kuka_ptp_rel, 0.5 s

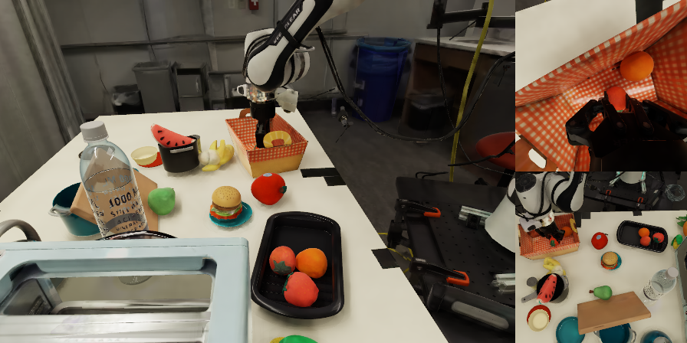R joints -19 37 -4 -103 4 140 -30, 598 -247 31, -2 1 -100, -11 99 1, 36. Camera 398 568 439, 23 -84 -50, -97 -25 -2

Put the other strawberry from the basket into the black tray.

PTP_REL {A1 -0.16, A2 -0.09, A3 0.20, A4 -0.12, A5 -0.17, A6 0.13, A7 0.15}
GRIP(0.0)
